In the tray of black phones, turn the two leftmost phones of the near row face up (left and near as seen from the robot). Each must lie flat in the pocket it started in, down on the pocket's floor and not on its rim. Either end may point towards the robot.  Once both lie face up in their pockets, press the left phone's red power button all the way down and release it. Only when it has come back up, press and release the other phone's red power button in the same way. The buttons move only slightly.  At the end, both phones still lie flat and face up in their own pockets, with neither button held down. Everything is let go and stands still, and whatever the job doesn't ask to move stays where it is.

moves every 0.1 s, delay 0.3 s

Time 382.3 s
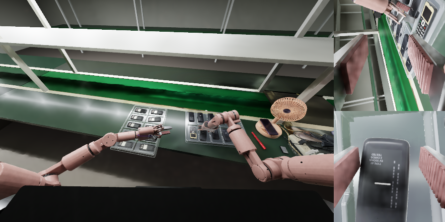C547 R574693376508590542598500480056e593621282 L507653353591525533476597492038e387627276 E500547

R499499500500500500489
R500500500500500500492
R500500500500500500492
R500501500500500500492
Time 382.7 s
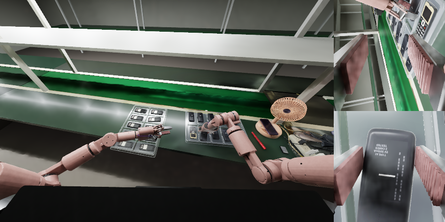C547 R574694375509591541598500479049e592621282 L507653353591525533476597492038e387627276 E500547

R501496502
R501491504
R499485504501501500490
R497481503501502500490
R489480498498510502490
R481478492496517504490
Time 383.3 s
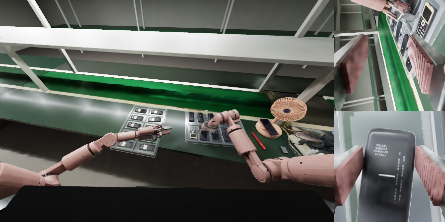C547 R574690376509591541598500478049e591620283 L507653353591525533476597492038e387627276 E500547

R472476488495522505490 L506500501
R466475485494527506490 L512500502
R462474484494528507490 L519502503
R463474484494528506490 L523503503
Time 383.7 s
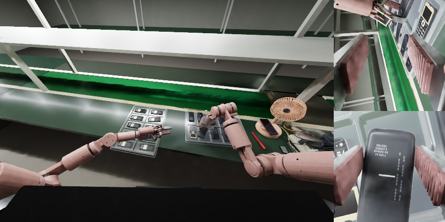C547 R568680372514593533589502454049e581614287 L507654353591525533476597492038e388627277 E500547

R465474485494526506490 L524503503
R466475486494525506490 L524503503
R476483490496518504490 L518502502
R485489494498510503490 L511501501
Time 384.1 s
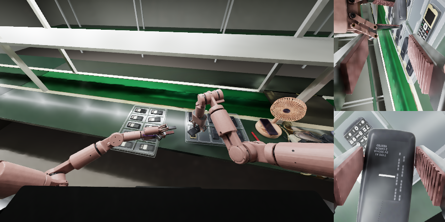C547 R552669365516597517560504420049e566600293 L516656354591525533476597491038e395627278 E500547

R493495497499505501490 L505500501
R498499500
hold
hold
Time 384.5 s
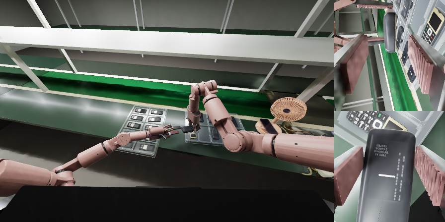C547 R545664362514599509543502410049e560591296 L522656355591525533476597492038e400626280 E500547

hold
L503502501
L505503501500500499500
L514505504
L521508507500501499500
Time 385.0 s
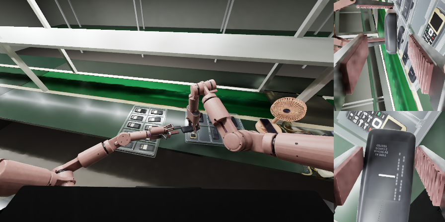C547 R545664362515599509544502410049e560590297 L522656355591525533476597492038e401625281 E500547

L523507509e517487524
L523506511
L516502506500499500495
L507501501500500500495
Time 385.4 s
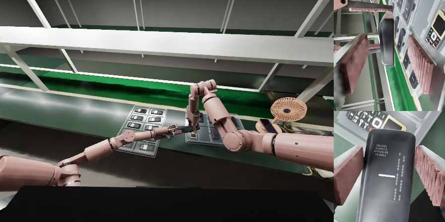C547 R545664362515599509543502410049e560590297 L530660357592524532477597492038e406623286 E500547

L501502499500501500490
L497502501500499500490
L498502500500499500490
L499501500500500500490
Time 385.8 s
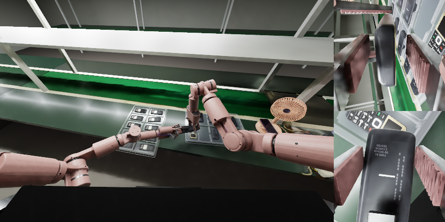C547 R545664362515599509543502410049e560590297 L534660359591524532477597493032e411620289 E500547

L500500500500500500490
L500501500500500500490
L500501500500500500491
L500500500500500500493
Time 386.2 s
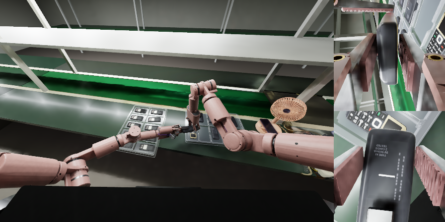C547 R545664362515599509543502410049e560590297 L534660359591524533478597492017e411620289 E500547

L499501500500500500494
L500501500500500500495
R501503500500500500532 L500500500500500500495
R502505501500500500532 L500500500500500500505
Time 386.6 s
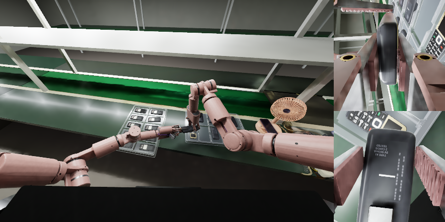C547 R545664362515599509543502410049e560590297 L534660359591524533478597492012e411620289 E500547

R502505501500500500523 L500500500497500499500
R502504501500500500506 L500501500495499498505
R501503500 L500501501483495494500
L500500501471492490505
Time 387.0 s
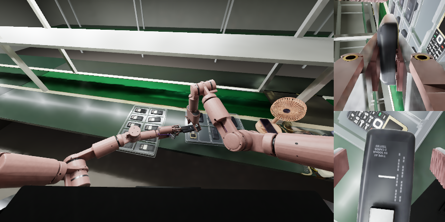C547 R545665362515598510543502410079e560590297 L534660358592524532478597491012e411620289 E500547

Re505502504 L501500500464490486500e504502495
Re506502504 L500501500458488484500e506504492
L500500500455487483500
L500500500456488483500
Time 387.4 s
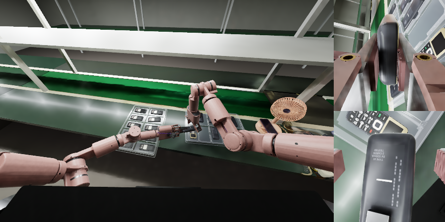C547 R545665362514599510543503410079e560591297 L534660359591524533495587451012e411620289 E500547

L500501500456488483500
L500500500456488483500
L500501500456488484500
L500501500456488484500e508503490
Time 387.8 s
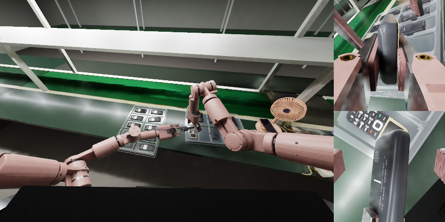C547 R545665362514598510543503410079e561591297 L534660359591524534526530408013e412621287 E500547

L500501499457488483500e512504487
L500500501455487483500
L500500501455488483500
Re505501504 L500500500456487483500
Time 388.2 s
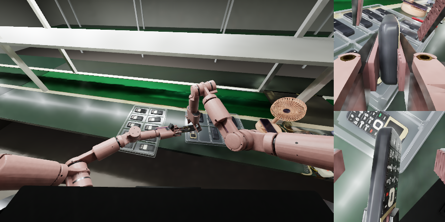C547 R545666362514598510543503410079e562591298 L534660359591524534542457420013e414621285 E500547

Re505501504 L500500500458488484500
L501500498461490485500
L501500500472493490500
L500499501484495494500
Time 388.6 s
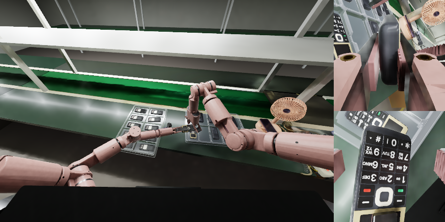C547 R545666362514599509543502410079e563592298 L533660359591525534534409476013e418622282 E500547

L500500500492497497500
Le497501503
Le495501504
hold
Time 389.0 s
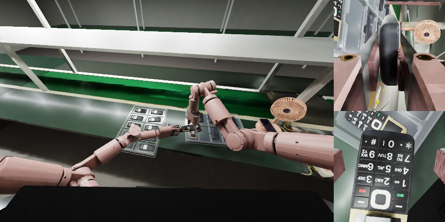C547 R545666362514599509543502410079e563592298 L534660359591525534524403507013e420622280 E500547

hold
hold
R496497500500503499481
R492493501500507499481
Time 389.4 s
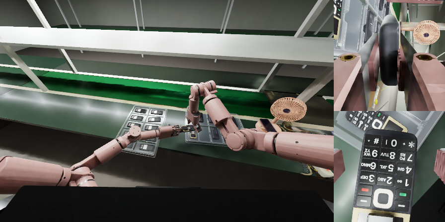C547 R545666362514599510543502410079e563591299 L534660359591525534524403508013e419622281 E500547

R493492501500507499487
R495493499499507498500
R497494499499504499478
R498494500500500500478
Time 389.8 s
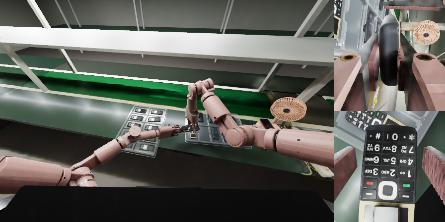C547 R543664362517598508536501407060e561587300 L534660359591525534524403508013e419622281 E500547

R499498500500499500486
R500500500500499500492
R500500500500500500492
R500501500500500500492
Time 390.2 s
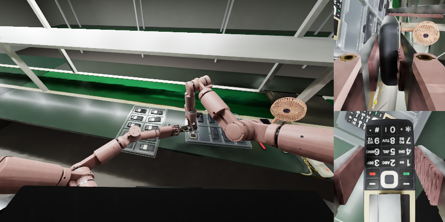C547 R542662362518598506532500405046e560583302 L534660359591525534524403508013e419622281 E500547

hold
L497502500501500500527
L495503499501500500527
L490500497500500500519
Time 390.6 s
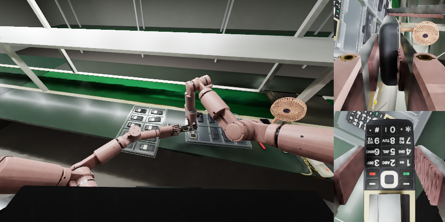C547 R542662362518598506532500405046e560583302 L534659359591525534523403508013e418622280 E500547

L485497494
L477495492
L471494490e475512483
R503504501501497499490 L469495491e474510484
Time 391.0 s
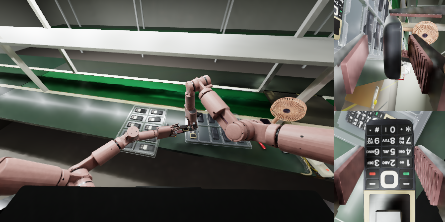C547 R542662362518598506533500405046e560583301 L530659358591524534523403508038e415624278 E500547

R507507502501494499490 L468495493
R517513506502485498490 L471496495499499501500
R526517511504477496490 L474496497
R530522512505474495490 L480496497
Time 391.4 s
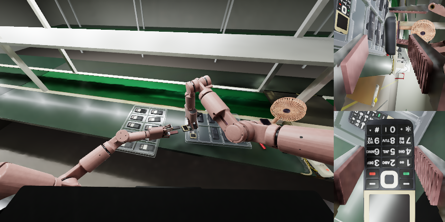C547 R543662363518598509537501407046e562588300 L517655354591524534523403507038e406628271 E500547

R530522514505472496490 L485497497
R531523513505472496490e541540488 L492498498
R532523512506472495490e546536488 L496501500
R533523512505471494490
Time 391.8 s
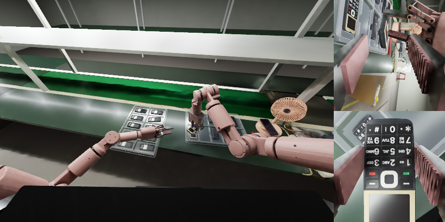C547 R555670368517596523572504431046e572603294 L508654353590525534524403508038e400630268 E500547

R533522512505471495490
R529519510504476496490
R524518507503481496490
R514514503502490498490
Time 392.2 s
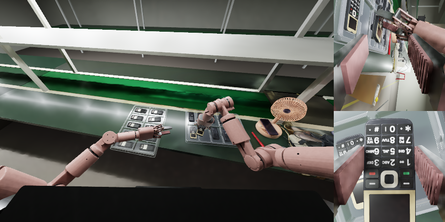C547 R568679374509592538596502471046e590616289 L507654353590525534524403508038e399630267 E500547

R508512499500498499490
R502508499
R500506499
R499503500
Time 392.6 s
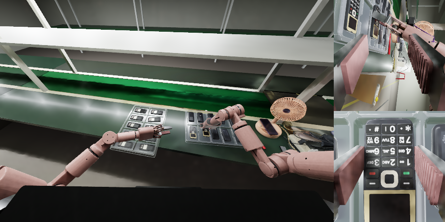C547 R575685376506590542599500488046e601620286 L507654353590525534524403508038e399630267 E500547

hold
hold
hold
R499504498
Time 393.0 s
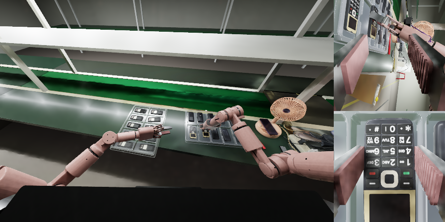C547 R575686376506591542599499488046e601620285 L507654353590525534524403508038e399630267 E500547

R498506496
R498507496
R498508496
R499509498
R500509499
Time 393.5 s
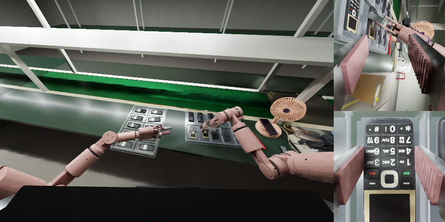C547 R574688375506590542599499488046e601621285 L507654353590525534524403508038e399630267 E500547

R500507499
R500506500
R500504500
hold
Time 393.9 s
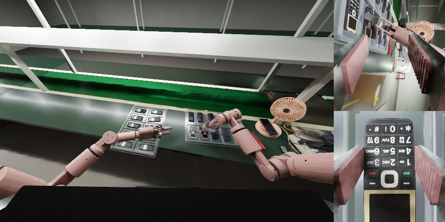C547 R574691375506590542599499488046e601621284 L507654353590525534524403508038e399630267 E500547

R500500501500501500514
R500500502500501500509
R499500502500500500506
hold
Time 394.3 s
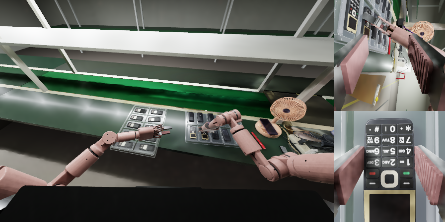C547 R574692375506591542599499488048e600621284 L507654353590525534524403508038e399630267 E500547

hold
hold
R502496500
R503491501
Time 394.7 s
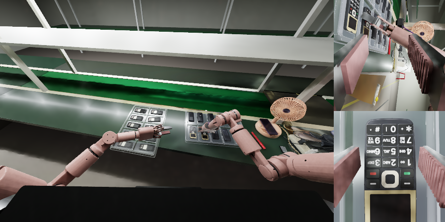C547 R574693375506591542599499488055e600621284 L507654353590525534524403508038e399630267 E500547

R499485501
R496482500
R482487495
R468492491
R458495487500499501460
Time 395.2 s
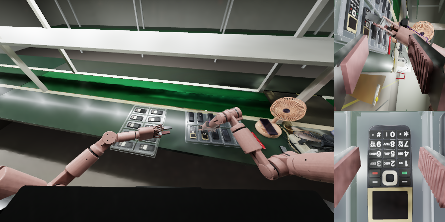C547 R573687375506591542599499488055e599620284 L507654353590525534524403508038e399630267 E500547

R453496485500499501460
R458497488500499500460
R463497491501499501476
R479503494500500501494
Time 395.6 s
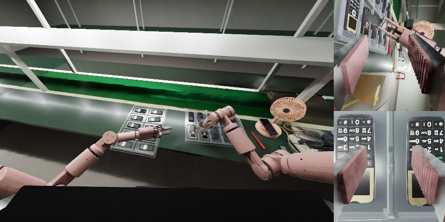C547 R557684370506591542599500488024e591619284 L507654353590525534524403508038e399630267 E500547

R492508496
R498507498
R500505499
R501503499
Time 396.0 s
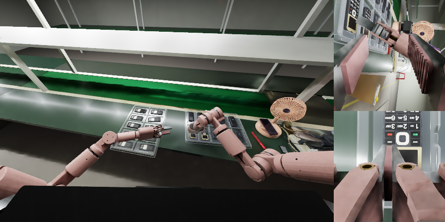C547 R547685367505591542599500489000e584618283 L507654353590525534524403508038e399630267 E500547

hold
hold
hold
hold
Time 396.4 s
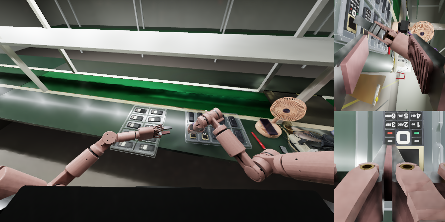C547 R547686367505591542599500489000e584617283 L507654353590525534524403508038e399630267 E500547

R501500508
R503500516
R504500521
R504502523
R503504516
R502506507
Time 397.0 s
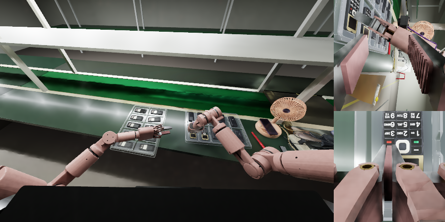C547 R548686372505591542599500488000e583616286 L507654353590525534524403508038e399630267 E500547

R501506501
R500505499
R500504499
R500504499
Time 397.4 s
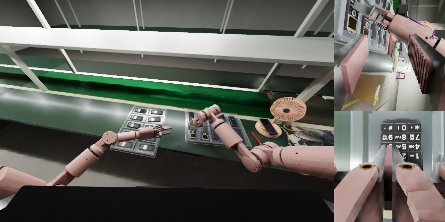C547 R549688377505591542599500488000e583613289 L507654353590525534524403508038e399630267 E500547

R499504499
R499503499
hold
hold
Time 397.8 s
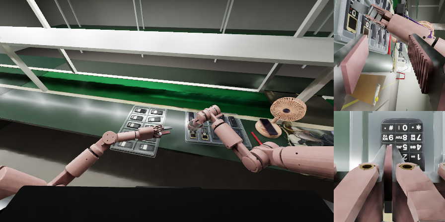C547 R549689377505591542599500488000e583613289 L507654353590525534524403508038e399630267 E500547

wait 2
R501496500
R501491501
R501488501
R502486499
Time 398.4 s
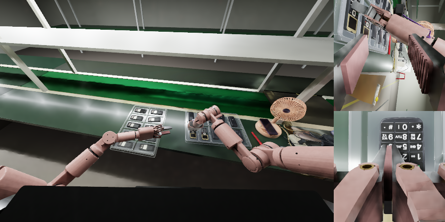C547 R549689377505591542599500488000e583613289 L507654353590525534524403508038e399630267 E500547

R512489494
R522494489
R533499483
R539500479
